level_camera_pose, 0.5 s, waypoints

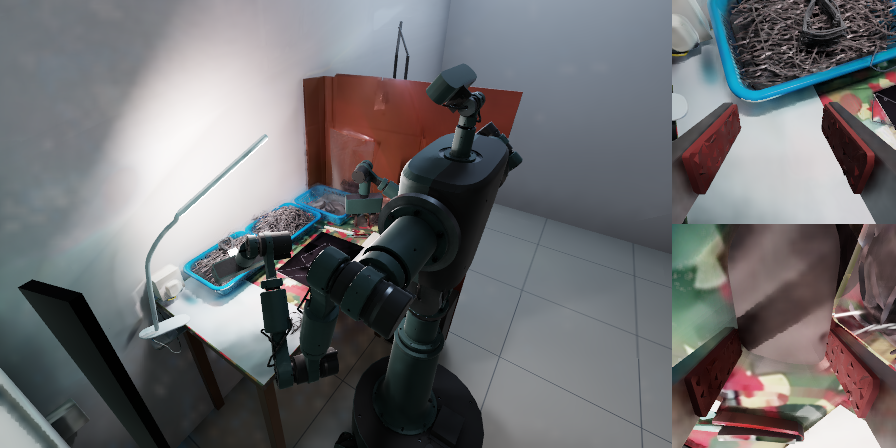R 116 810 1189, 0 100 6, 99 0 10, 48. L -301 679 735, -39 77 52, 80 0 60, 46. Camera 826, 0 56 83, 100 0 0
R529703547500600506599500510048 L425670434461577552580500560046

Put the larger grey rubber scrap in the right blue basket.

R533676542497600508599504489005 L425670434461577552580500560045
